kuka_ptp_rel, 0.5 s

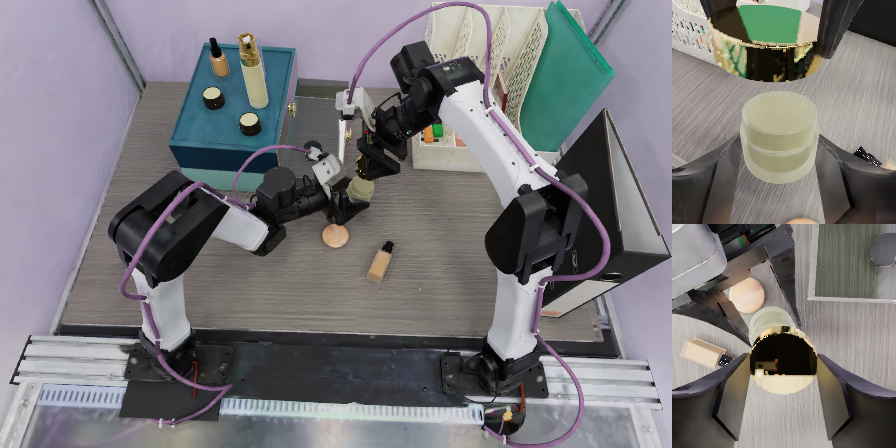R joints 25 116 117 -72 -36 -57, 361 -48 196, -1 65 -76, 100 0 -2, 54. L joints -35 110 42 64 29 1, 346 -33 108, 44 -90 -6, -90 -44 3, 54. Camera -128 7 834, 48 1 -88, 4 -100 1

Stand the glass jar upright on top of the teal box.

R: PTP_REL {A1 -0.11, A2 0.64, A3 1.35, A4 -0.85, A5 -0.08, A6 -0.24}
R: GRIP(14.2)
L: PTP_REL {A1 0.01, A2 -0.07, A3 0.23, A4 -0.47, A5 0.09, A6 0.15}
L: GRIP(13.0)
